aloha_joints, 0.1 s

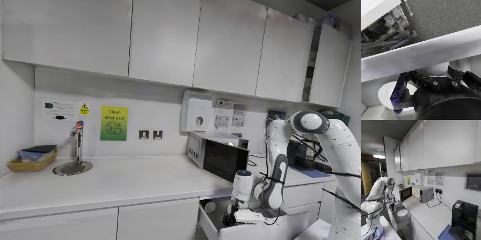R joints 21 27 14 -144 -32 169 91, 329 293 -165, 0 1 -100, 43 90 1, 88. Camera -119 958 480, 86 -50 -9, -49 -87 10
[0.371, 0.464, 0.245, -2.516, -0.558, 2.952, 1.583, 1.00]

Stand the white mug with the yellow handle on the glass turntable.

[0.377, 0.479, 0.238, -2.501, -0.561, 2.949, 1.584, 1.00]
